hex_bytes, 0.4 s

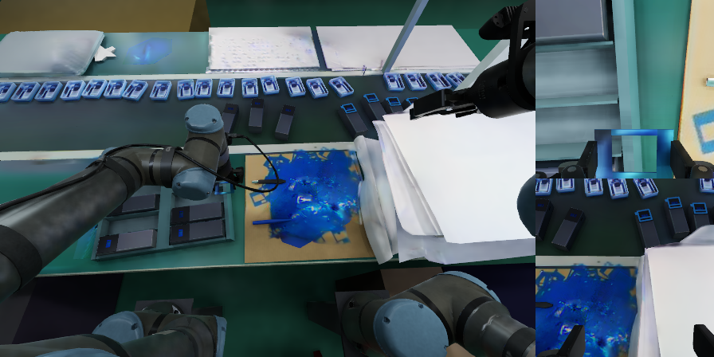R 330 322 319, -3 87 50, 100 -1 7, 88. L -135 662 323, 0 100 0, 100 1 10, 63. Camera 750, 1 88 47, 100 -1 0

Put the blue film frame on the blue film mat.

800800800800800800000748CB0938800800800523
